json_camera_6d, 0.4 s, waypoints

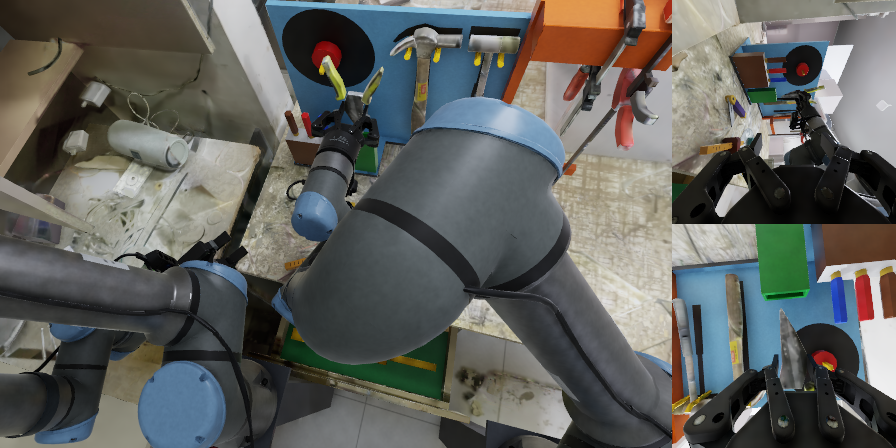R 38 -242 787, 25 -77 58, -97 -21 14, 44. L -203 37 772, 75 -64 15, -13 -36 -92, 88. Camera 1296, -14 -39 -91
{"right": {"position": [0.038, -0.242, 0.787], "rotation": [-0.011, 0.598, 0.801, -0.969, -0.206, 0.140], "gripper": 0.044}, "left": {"position": [-0.203, 0.037, 0.772], "rotation": [-0.645, -0.678, 0.353, -0.127, -0.360, -0.924], "gripper": 0.088}}

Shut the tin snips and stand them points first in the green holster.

{"right": {"position": [0.040, -0.241, 0.794], "rotation": [-0.009, 0.600, 0.800, -0.968, -0.205, 0.144], "gripper": 0.004}, "left": {"position": [-0.203, 0.037, 0.772], "rotation": [-0.645, -0.678, 0.352, -0.128, -0.359, -0.925], "gripper": 0.088}}
